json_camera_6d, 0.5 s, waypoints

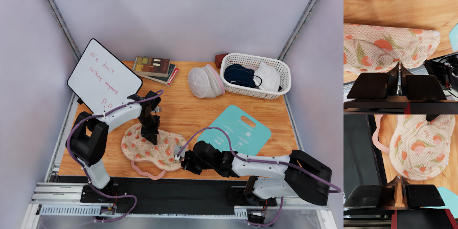R 57 227 938, -71 21 67, 19 -86 48, 11. L -74 122 972, 27 56 78, 96 -6 -29, 0. Camera 955, -1 -51 -86
{"right": {"position": [0.057, 0.227, 0.938], "rotation": [-0.672, -0.470, -0.572, 0.194, -0.857, 0.476], "gripper": 0.011}, "left": {"position": [-0.074, 0.122, 0.972], "rotation": [0.113, -0.826, 0.553, 0.956, -0.062, -0.288], "gripper": 0.000}}

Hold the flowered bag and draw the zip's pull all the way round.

{"right": {"position": [0.041, 0.238, 0.943], "rotation": [-0.514, -0.768, -0.383, 0.682, -0.636, 0.361], "gripper": 0.000}, "left": {"position": [-0.081, 0.123, 0.981], "rotation": [0.110, -0.837, 0.536, 0.967, -0.033, -0.251], "gripper": 0.000}}
